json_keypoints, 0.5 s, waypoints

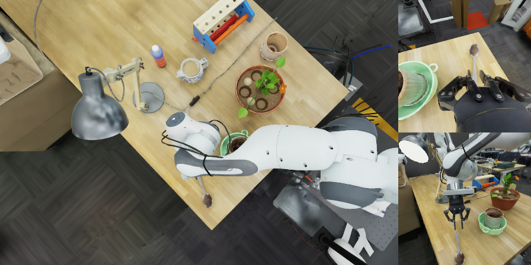R 519 402 67, -55 31 -78, 47 88 2, 33. Camera 578 331 1051, 6 -7 -100, -77 -64 0
{"arm": {"points": [584.4, 365.4, 160.4, 506.4, 378.8, 66.4, 531.0, 425.4, 67.5]}}

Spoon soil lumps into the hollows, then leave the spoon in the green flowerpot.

{"arm": {"points": [585.2, 373.9, 144.9, 505.3, 388.2, 52.8, 530.1, 433.4, 52.8]}}
